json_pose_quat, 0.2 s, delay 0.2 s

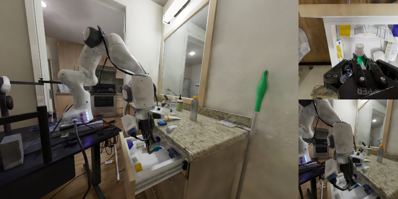R 624 83 -54, 7 13 -99, -87 50 1, 22. Camera 829 -219 232, -58 80 -13, 80 59 5
{"arm": {"position": [0.624, 0.083, -0.054], "rotation": [0.063, -0.500, 0.863, 0.041], "gripper": 0.022}}

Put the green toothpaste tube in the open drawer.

{"arm": {"position": [0.639, 0.091, -0.108], "rotation": [0.073, -0.509, 0.857, 0.047], "gripper": 0.000}}
